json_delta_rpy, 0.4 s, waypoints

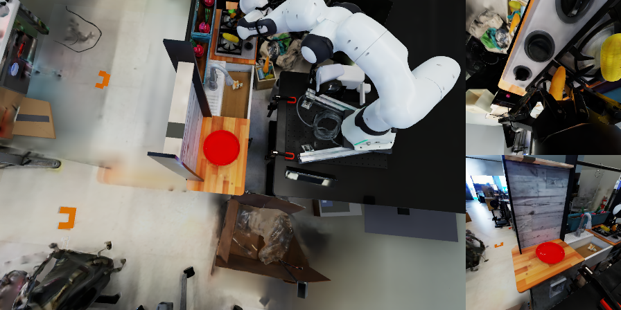R 590 -595 46, 27 -34 -90, 78 63 -1, 50. Camera 507 392 1144, 1 -21 -98, -99 -13 2

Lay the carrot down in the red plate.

{"arm": {"position": {"x": 6.4, "y": -3.9, "z": 6.3}, "rotation": {"roll": -0.2, "pitch": -0.8, "yaw": -0.6}, "grip": 0.00}}
